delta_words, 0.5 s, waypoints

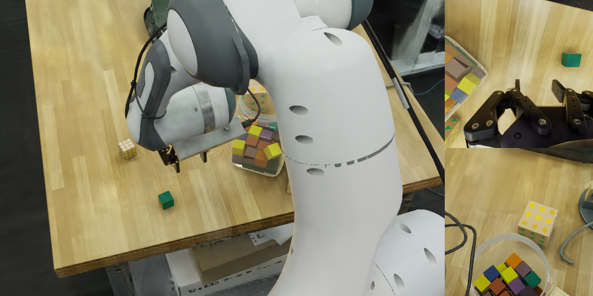R -70 981 747, 0 100 0, -90 0 -44, 57. Camera 1042, 0 78 63, 100 0 0

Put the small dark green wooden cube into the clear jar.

R left 43 down 19 near 58 ccw 2 open 1
